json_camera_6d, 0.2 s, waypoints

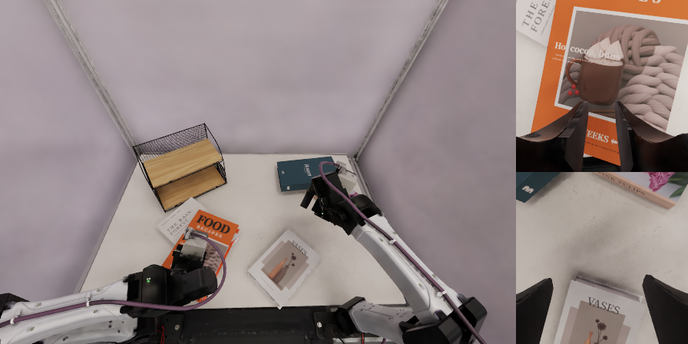R 212 120 725, 20 -4 98, 88 44 -16, 88. L -206 275 661, -4 -18 98, 96 28 9, 29. Camera 836, 3 -64 -77
{"right": {"position": [0.212, 0.120, 0.725], "rotation": [0.426, -0.896, -0.125, 0.882, 0.442, -0.163], "gripper": 0.088}, "left": {"position": [-0.206, 0.275, 0.661], "rotation": [0.293, -0.942, -0.165, 0.955, 0.281, 0.093], "gripper": 0.029}}

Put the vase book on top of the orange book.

{"right": {"position": [0.211, 0.122, 0.728], "rotation": [0.413, -0.904, -0.112, 0.887, 0.427, -0.176], "gripper": 0.088}, "left": {"position": [-0.187, 0.280, 0.657], "rotation": [0.437, -0.851, -0.292, 0.898, 0.399, 0.183], "gripper": 0.028}}
